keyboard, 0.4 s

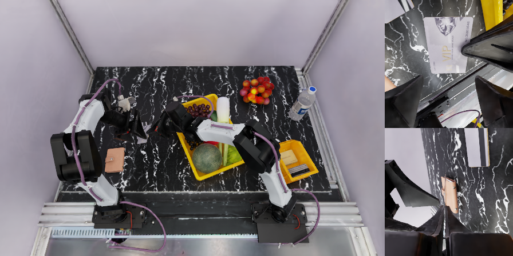R -185 849 481, -78 52 35, 53 84 -6, 0. L -234 842 450, 56 82 10, 82 -56 -10, 74. Camera 963, -1 86 50, 100 1 0

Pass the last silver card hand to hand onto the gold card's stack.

R> x1 L> d5 f9 s1 j1
